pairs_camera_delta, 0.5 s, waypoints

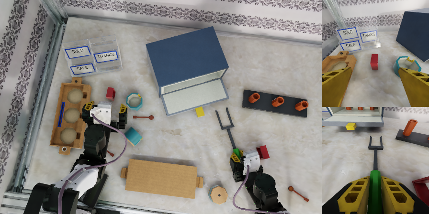R 277 173 919, -22 -67 71, 96 -26 6, 20. L -189 -4 896, 4 -81 59, 99 9 5, 93. Camera 946, 0 -24 -97

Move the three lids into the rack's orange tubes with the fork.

R: position x=+2 y=+2 z=-20 rotation rx=-0.9 ry=+0.2 rz=+0.0 grip=-20 | L: rotation rx=+0.1 ry=+0.0 rz=+0.0
